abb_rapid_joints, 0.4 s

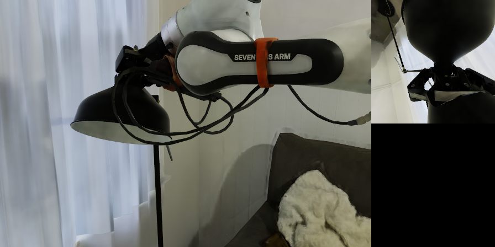R joints -41 14 27 -81 -7 151 29, 783 -246 629, 81 -20 -56, 46 80 38, 48. Camera 254 562 801, 42 -87 -26, -90 -44 0
MoveAbsJ [-40.9,14.3,26.7,-80.6,-7.3,151.0,29.0], vmax, fine, tool0;
g_MoveTo 47.5;

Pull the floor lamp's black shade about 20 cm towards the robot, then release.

MoveAbsJ [-53.1,2.1,30.6,-94.4,24.4,150.5,-3.7], vmax, fine, tool0;
g_MoveTo 7.5;
